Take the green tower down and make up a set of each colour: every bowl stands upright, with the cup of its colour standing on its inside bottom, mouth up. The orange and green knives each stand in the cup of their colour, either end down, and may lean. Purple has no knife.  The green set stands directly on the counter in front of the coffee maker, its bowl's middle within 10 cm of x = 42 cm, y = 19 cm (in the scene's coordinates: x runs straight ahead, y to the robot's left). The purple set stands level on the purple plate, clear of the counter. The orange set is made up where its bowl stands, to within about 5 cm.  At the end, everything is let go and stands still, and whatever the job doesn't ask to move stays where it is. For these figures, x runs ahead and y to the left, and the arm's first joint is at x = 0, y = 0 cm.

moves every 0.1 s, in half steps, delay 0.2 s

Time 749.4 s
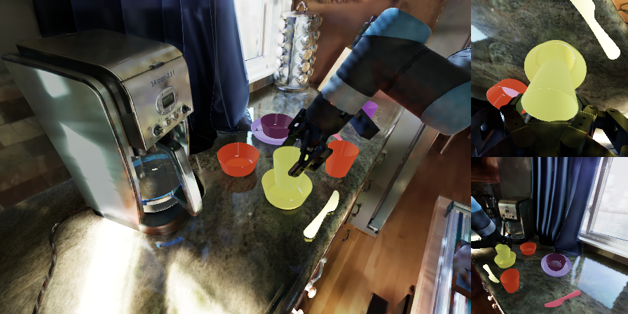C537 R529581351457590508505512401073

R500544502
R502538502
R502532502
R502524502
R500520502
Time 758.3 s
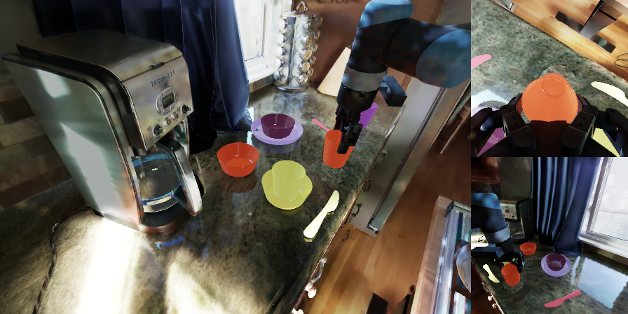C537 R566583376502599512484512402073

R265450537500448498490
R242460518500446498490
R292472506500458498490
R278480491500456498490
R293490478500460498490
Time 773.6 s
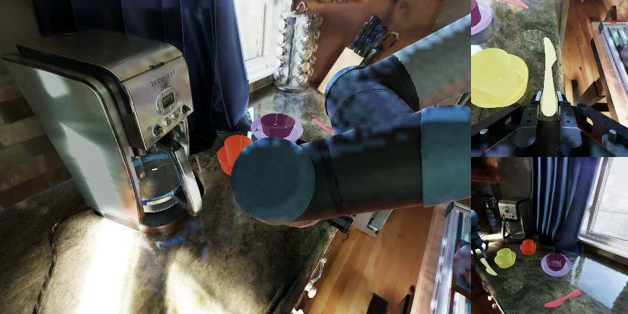C537 R541590325545574550574500433020

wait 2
R496498504498506504490
R486486512497522520490
R469464527493546542490
R445434548488574568490
R424400568485600591490
R407360591481620609490
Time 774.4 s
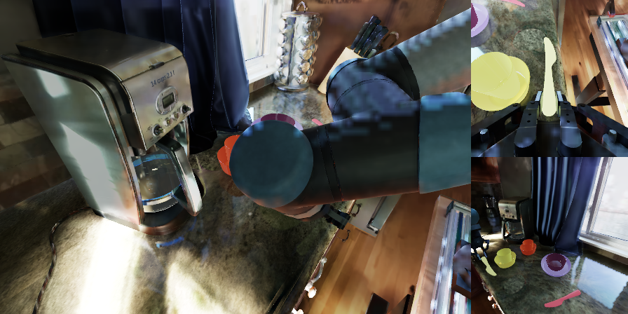C537 R540588326543578545568504427020

R395320611480632621490
R398284627480634627490
R421322604485602599490
R435308606485594595490
R449306600487582586490
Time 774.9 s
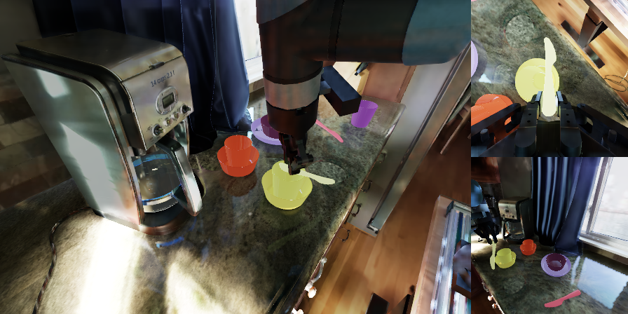C537 R527568339513597519508518402020

R461312591486572580490
R474340575490558564490
R484388551493538544490
R493430532497522526490
R496462516498512514490
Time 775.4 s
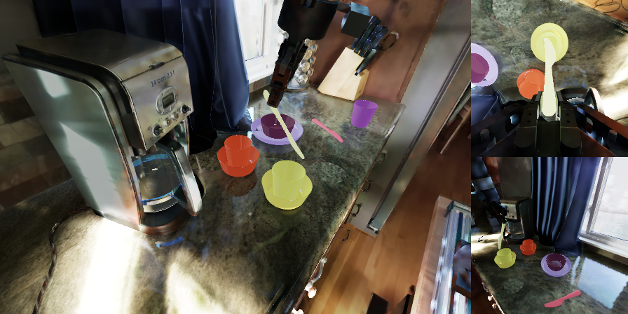C537 R519543352479597514464505407020

R498482510500506508490
R498490506
R498496504
hold
hold
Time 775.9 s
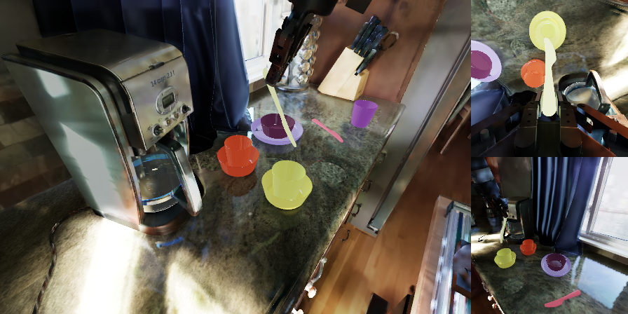C537 R518534355469594515455499411020

hold
hold
R502504498
R502504498
hold
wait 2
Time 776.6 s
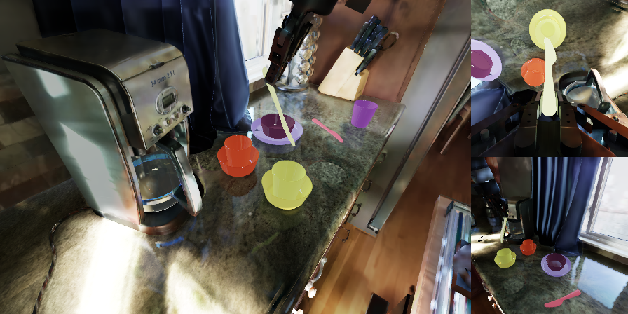C537 R518534356468594515454499411020

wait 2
R498510500
R498522500
R498534500
R496542500498498500490
R498546500
R498548500
R498550502
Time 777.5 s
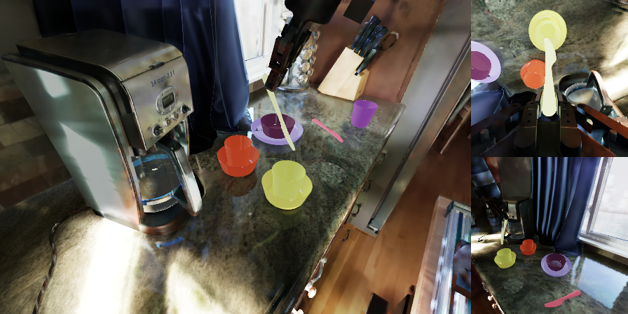C537 R518538356469594515454499411020

R500550502
R500550502
R500550502
R502550502
R502550502
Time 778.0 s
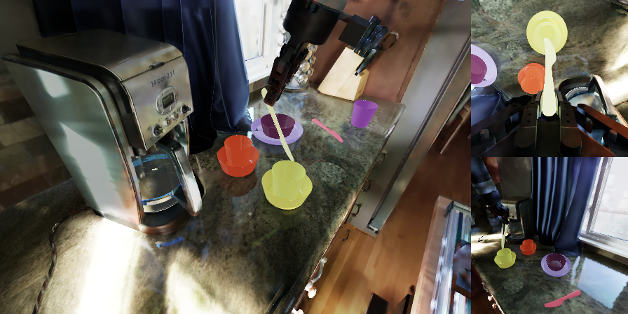C537 R518544355469594514455498411020

R502550500
R502550500
R502550500
R502550500
R502550500
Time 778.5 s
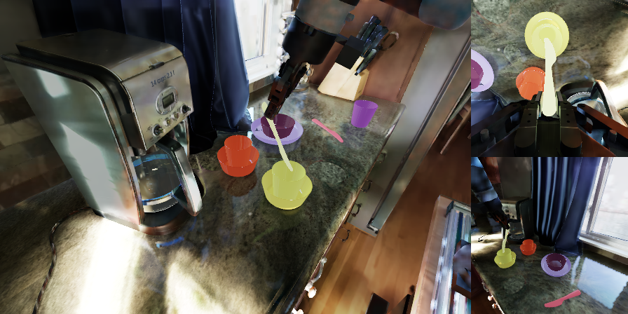C537 R519552355469594514455498411020

R502550500
R502550502
R502552502
R502552502
R504552500
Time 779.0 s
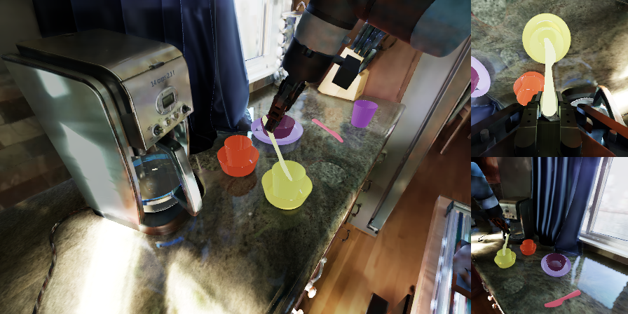C537 R520559355469594514455498411020

R504548500
R502544500
R502538500
R500534502
R500526502
